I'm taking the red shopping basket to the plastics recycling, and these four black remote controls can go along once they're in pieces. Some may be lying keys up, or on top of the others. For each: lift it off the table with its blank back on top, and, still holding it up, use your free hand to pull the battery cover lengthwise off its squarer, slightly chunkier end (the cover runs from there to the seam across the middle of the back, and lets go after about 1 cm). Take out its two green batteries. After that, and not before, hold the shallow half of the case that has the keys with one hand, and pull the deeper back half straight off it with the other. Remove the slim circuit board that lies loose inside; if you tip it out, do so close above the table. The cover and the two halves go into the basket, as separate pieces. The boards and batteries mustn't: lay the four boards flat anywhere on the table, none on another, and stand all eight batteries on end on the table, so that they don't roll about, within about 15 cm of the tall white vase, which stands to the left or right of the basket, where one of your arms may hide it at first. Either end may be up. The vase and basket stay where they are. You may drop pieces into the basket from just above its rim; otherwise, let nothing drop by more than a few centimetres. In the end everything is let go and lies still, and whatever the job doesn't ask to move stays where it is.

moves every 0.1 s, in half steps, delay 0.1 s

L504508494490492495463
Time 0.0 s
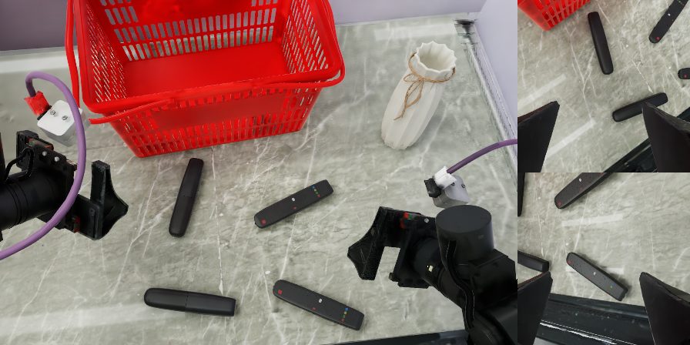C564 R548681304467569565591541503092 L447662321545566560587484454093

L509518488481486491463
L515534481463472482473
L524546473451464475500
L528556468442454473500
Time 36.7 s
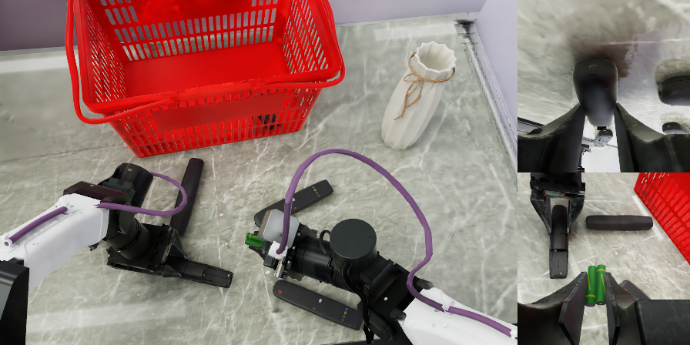C564 R502690312415533541534476591019 L466720309521598494526500596033

R662546546504506398500 L500500502507498522490
R662538540498496400500 L498500504507496524490
R666536534492490401500 L498500506507496524490
R669538528482480403500 L498500506507496524490
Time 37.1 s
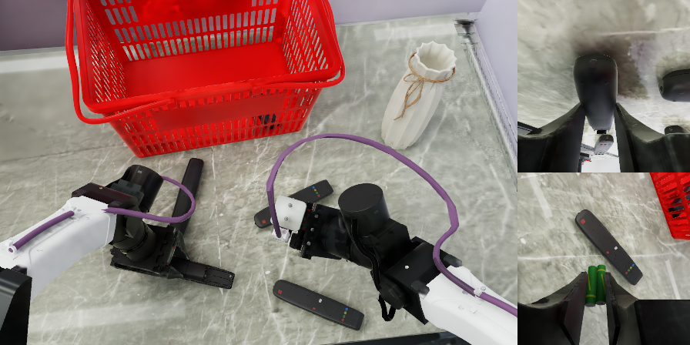C564 R523695322440563549526457587019 L467720308514599496527500596033

R669544524472474404500 L498502504507496524490
R667544518461466408500 L496502504507496520490
R663538514455460413500 L496502504505498516490
R662530510448452423500 L496502504503498512490
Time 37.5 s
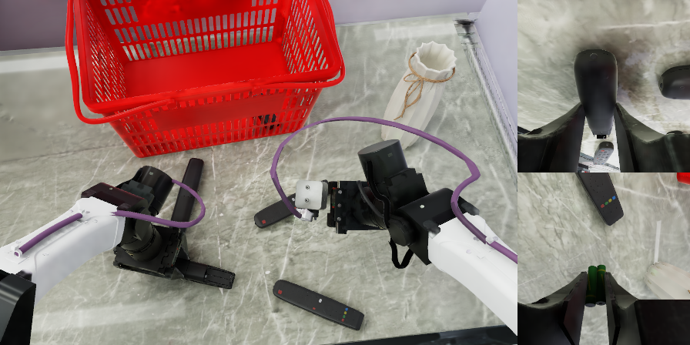C564 R546699331469586540501458591019 L467720308507600498527500596033

R660526505442448430500 L496502506503498510490
R648538505441450442500 L496502506503498510490
R632552504443452453500 L496502506503498510490
R594568500454464469500 L496502506502498508490
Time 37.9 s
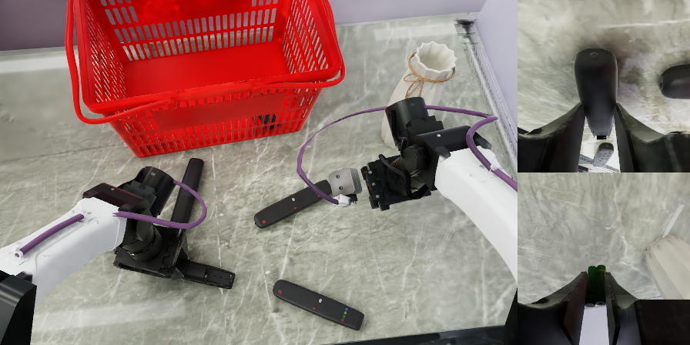C564 R568703340492598518474480595019 L467720308506600499527500596033

R566574498465474480500 L496502506502498506490
R540560494477484489500 L496502506
R526544500484490493500 L498504504
R516522499490494497500
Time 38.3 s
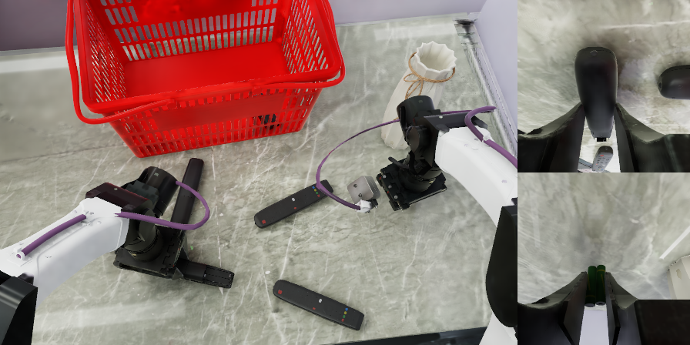C564 R578715342501600504462497592019 L466720308503600499526500597032

R512510497492498498500
R510500493492500500500
R511498489492502500500
R511498487492502500500
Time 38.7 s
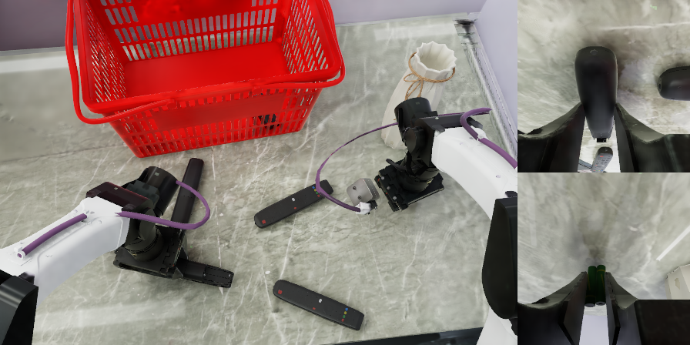C564 R578717343501600504460497591019 L466720309502600499526500597032

R511498487492502498500
R511498489492502498500
R507500490492500500500
R505502488492500500500
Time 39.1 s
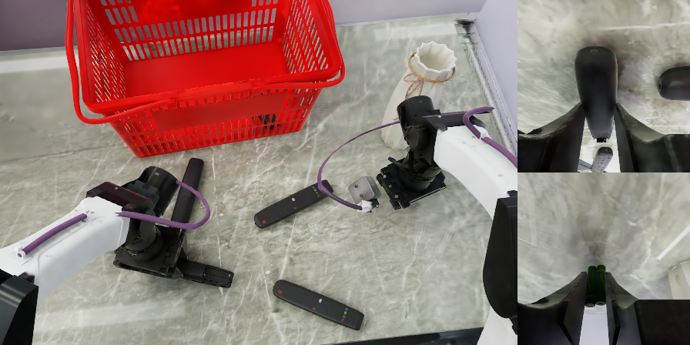C564 R579716344501600504460497592019 L466720309502600499526500597032

R503504486492500500500
R501502488
R498500494
hold
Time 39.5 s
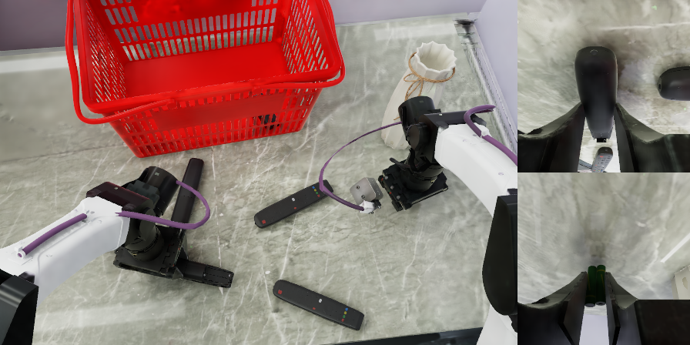C564 R579717342502600500461500592019 L466720309502600499526500597032

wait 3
R500504502
R500508502
R500512502
R500516502
R502516502
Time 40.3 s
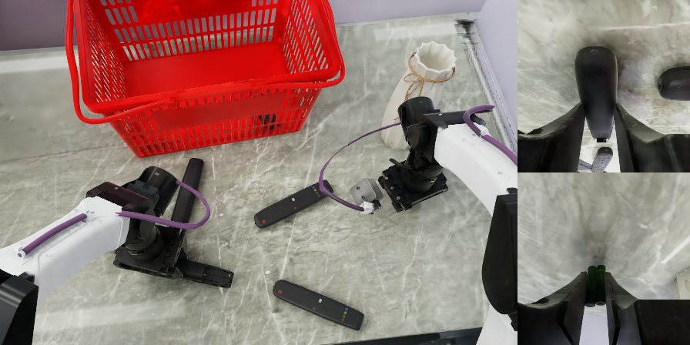C564 R579717342502600499461501592019 L466720309502600499526500597032

R502514504
R500512502
R500512500
R500510498
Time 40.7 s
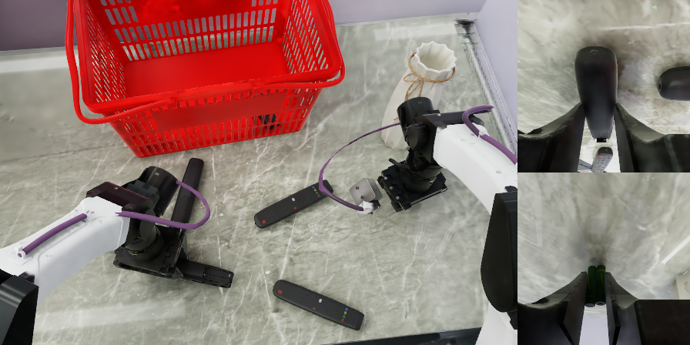C564 R579718343502600500461501592019 L466720309502600499526500597032

R500510498
R500510498
R500510496
R500508494
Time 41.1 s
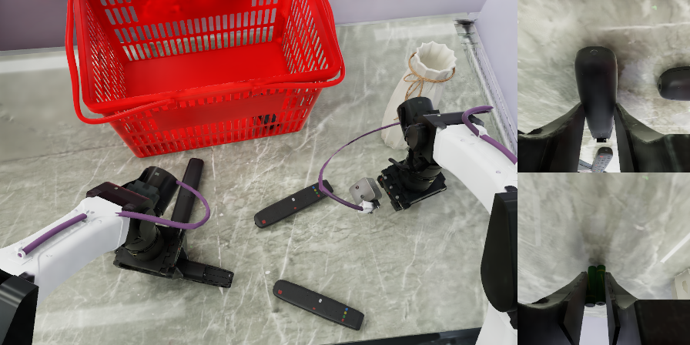C564 R579718343502600501461500592019 L466720309502600499526500597032

R500506496
R500504496
R500504496
R500504496
R498504494500500500535
